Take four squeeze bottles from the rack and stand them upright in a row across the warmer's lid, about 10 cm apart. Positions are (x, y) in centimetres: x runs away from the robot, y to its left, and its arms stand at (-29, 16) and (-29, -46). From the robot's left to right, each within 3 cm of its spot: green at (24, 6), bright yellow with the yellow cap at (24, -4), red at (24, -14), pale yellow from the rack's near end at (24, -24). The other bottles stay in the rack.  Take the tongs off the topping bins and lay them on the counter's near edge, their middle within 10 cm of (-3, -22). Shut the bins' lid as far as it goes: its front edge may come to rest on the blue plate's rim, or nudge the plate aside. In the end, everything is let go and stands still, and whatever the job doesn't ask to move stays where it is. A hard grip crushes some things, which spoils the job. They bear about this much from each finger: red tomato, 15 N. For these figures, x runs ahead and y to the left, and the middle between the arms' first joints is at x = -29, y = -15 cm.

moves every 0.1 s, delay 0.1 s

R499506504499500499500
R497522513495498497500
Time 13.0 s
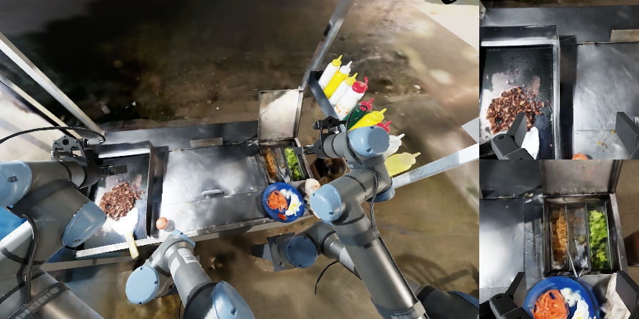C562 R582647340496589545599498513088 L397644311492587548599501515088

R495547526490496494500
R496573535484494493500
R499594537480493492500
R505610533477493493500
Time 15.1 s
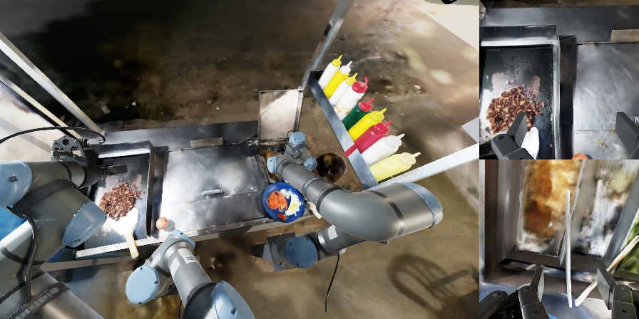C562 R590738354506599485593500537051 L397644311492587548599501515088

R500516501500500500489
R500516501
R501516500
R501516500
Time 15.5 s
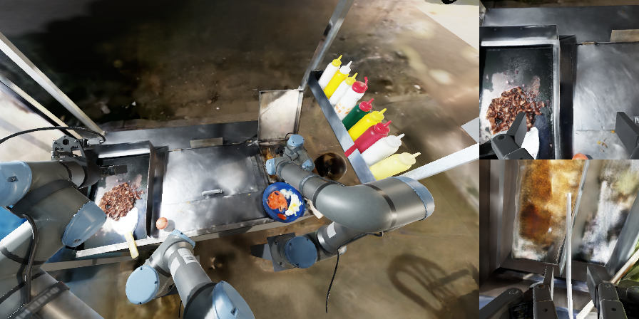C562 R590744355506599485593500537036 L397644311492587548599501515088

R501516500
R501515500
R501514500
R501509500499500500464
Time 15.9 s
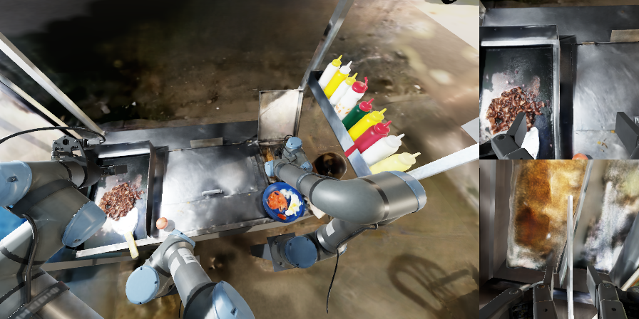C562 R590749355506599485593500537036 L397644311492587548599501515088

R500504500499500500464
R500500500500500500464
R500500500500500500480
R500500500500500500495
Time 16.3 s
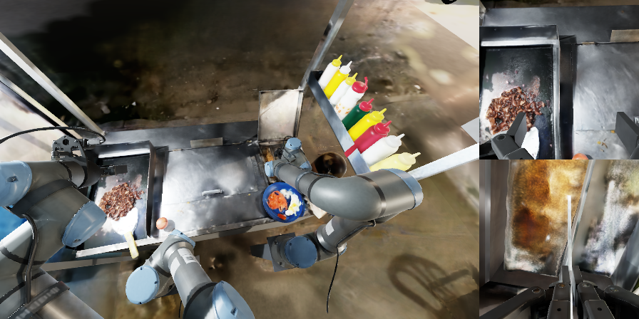C562 R590751355506599484593500537005 L397644311492587548599501515088

hold
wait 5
R500495500
R500490500
R500485500503500501496
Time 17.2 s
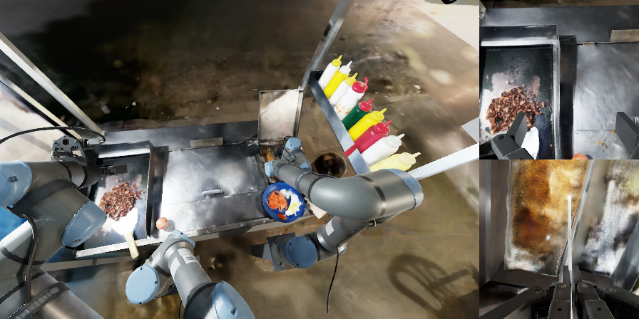C562 R590750355506599484593500537004 L397644311492587548599501515088

R500484501506500502496
R500485500508500503496
R500486500508500503496
R500486500508500503496
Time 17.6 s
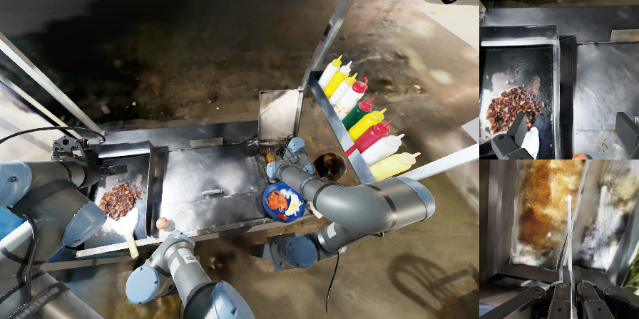C562 R590745355504600491593500537004 L397644311492587548599501515088

R500485500508500503496
R500485500507500504496
R500486499507500504496
R501486499507500503496
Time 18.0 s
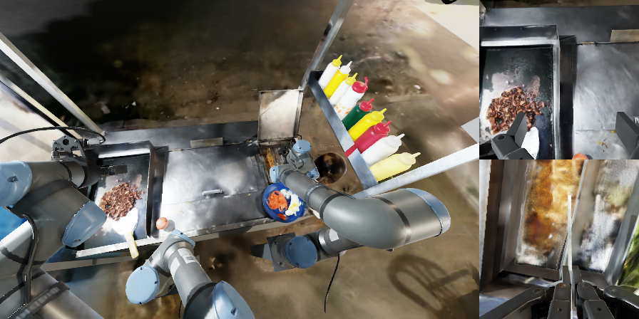C562 R589739355499600501593500537004 L397644311492587548599501515088

R501486499508500503496
R500485500508500503496
R500486500508500503496
R500485500507500503496
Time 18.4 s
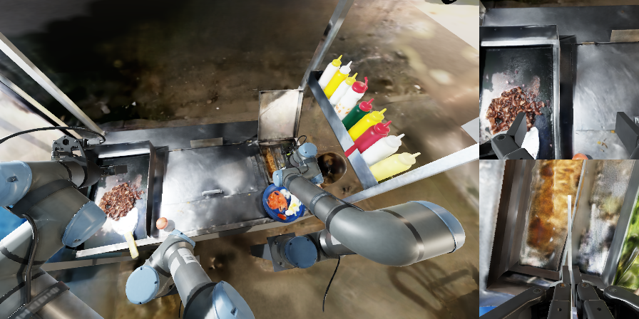C562 R589734356496599511593500537004 L397644311492587548599501515088

R500486500507500503496
R500491499504500502496
R500497499
hold
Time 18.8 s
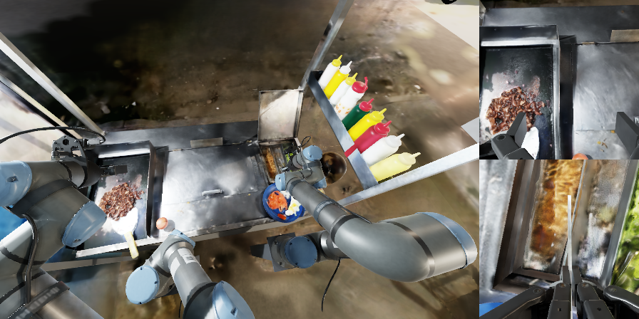C562 R589730356493598518593500537004 L397644311492587548599501515088

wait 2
R495500498500498500496
R480501496500492500496
R458502491500484500496
R437504484499475500496
R422504475499468500496
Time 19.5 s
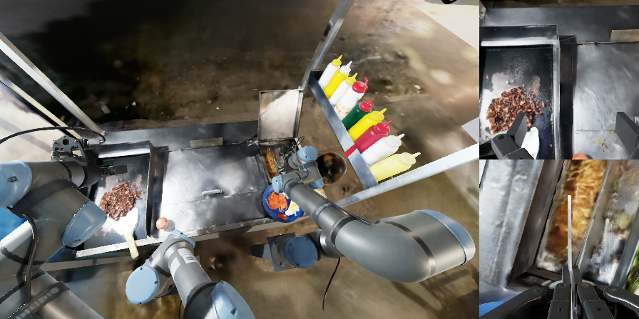C562 R580730354490598517587500549004 L397644311492587548599501515088

R412506464498462501496
R408506453499459501496
R410507441498456501496
R416507432499455500496
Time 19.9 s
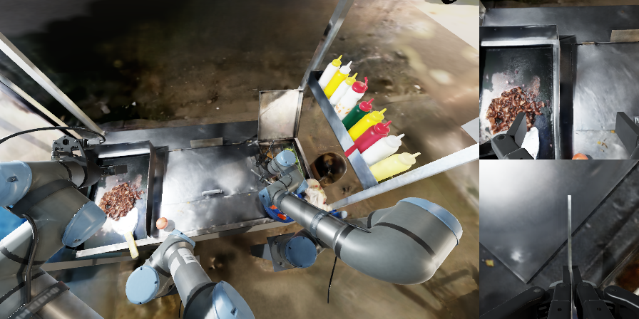C562 R544733337482598507548502587004 L397644311492587548599501515088

R425507426498455500496
R436507424499456501496
R449507426498459501496
R462506431499464501496
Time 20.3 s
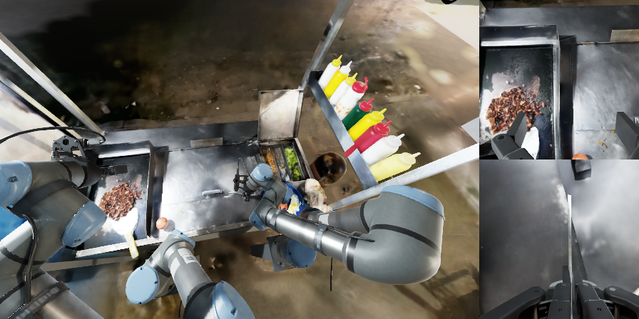C562 R521735313481598496501504600004 L397644311492587548599501515088

R473505441499470500496
R483504454499477500496
R491503472499486500496
R497501488500494500496
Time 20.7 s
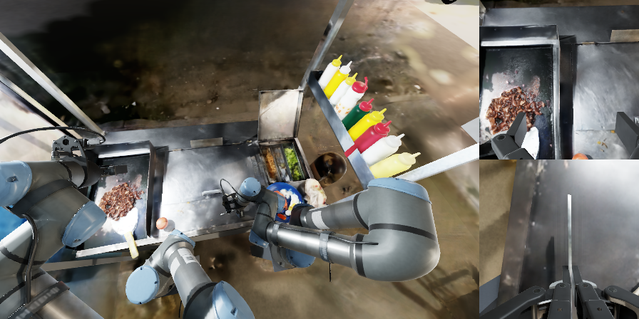C562 R511737293483598488465505594004 L397644311492587548599501515088

R500500497
hold
hold
hold
